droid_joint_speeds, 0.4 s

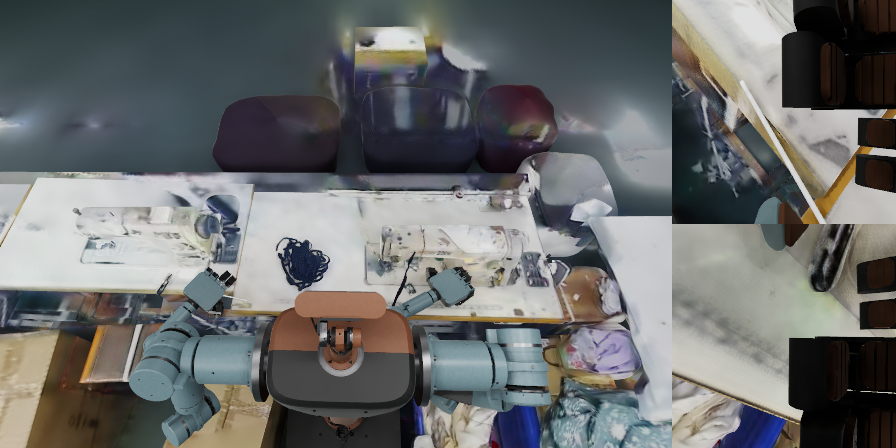R joints 102 -107 42 56 -85 -111 -82, 350 -374 39, 6 -4 -100, -9 99 -5, 52, tips -74 -70 111, -83 -131 118, -62 -146 116, -14 -82 62, 5 -92 53. L joints -58 -86 -147 105 -113 -83 -63, 305 443 45, 15 30 -94, 97 -21 9, 54, tips -75 74 108, -81 136 115, -58 149 113, -12 82 61, 8 92 53. Camera -166 -11 1276, 53 3 -85, 3 -100 -2

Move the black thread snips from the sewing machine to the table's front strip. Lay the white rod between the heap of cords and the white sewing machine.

[0.07, -0.01, 0.06, -0.29, 0.10, 0.07, 0.24, 0.63, 0.000, 0.000, 0.000, 0.003, 0.006, -0.001, 0.000, 0.000, 0.000, 0.000, 0.000, 0.000, 0.000, 0.000, 0.000, -0.05, -0.37, 0.10, -0.44, -0.17, 0.08, 0.58, 0.72, 0.002, 0.007, -0.006, 0.012, -0.027, -0.006, 0.011, -0.028, -0.005, 0.000, 0.000, 0.000, 0.000, 0.000, 0.000]
